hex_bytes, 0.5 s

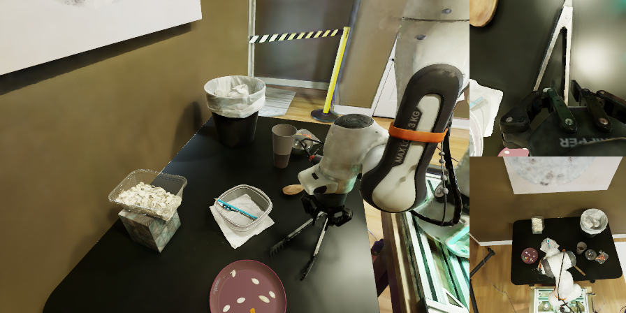R 239 570 422, 0 100 1, 83 0 -56, 33. Camera 628, -2 60 80, 100 3 0

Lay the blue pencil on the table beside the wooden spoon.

6032FF6A99A2529E15A1F
